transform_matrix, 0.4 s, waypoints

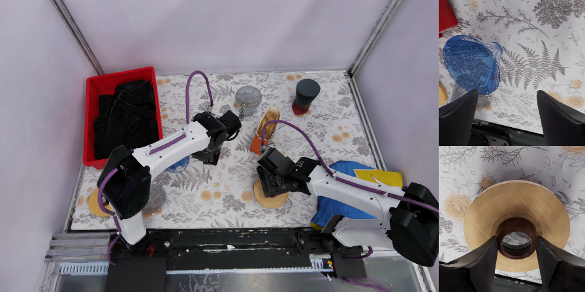R 170 -137 61, 35 13 -93, 28 -96 -3, 44. L 267 120 121, 36 30 -88, -17 -91 -38, 67. Camera -110 27 892, 48 1 -88, -1 -100 -2
right matrix: 0.892 0.280 0.355 0.170 0.250 -0.960 0.130 -0.137 0.377 -0.027 -0.926 0.061; gripper: 0.044
left matrix: 0.915 -0.174 0.365 0.267 -0.293 -0.907 0.302 0.120 0.278 -0.384 -0.881 0.121; gripper: 0.067

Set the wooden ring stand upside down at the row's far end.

right matrix: 0.908 0.252 0.334 0.166 0.236 -0.968 0.088 -0.146 0.346 -0.001 -0.938 0.057; gripper: 0.000
left matrix: 0.905 -0.148 0.398 0.266 -0.299 -0.888 0.350 0.130 0.302 -0.436 -0.848 0.122
